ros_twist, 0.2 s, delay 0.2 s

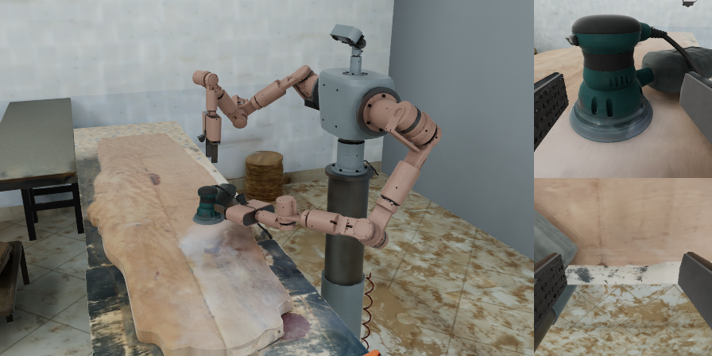R 434 -414 202, 4 0 -100, 1 -100 0, 82. L 465 -83 118, 38 -92 -9, -92 -38 0, 82. Camera 949 1673 886, -32 -88 -34, -94 34 0

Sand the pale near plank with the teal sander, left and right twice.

finished: true
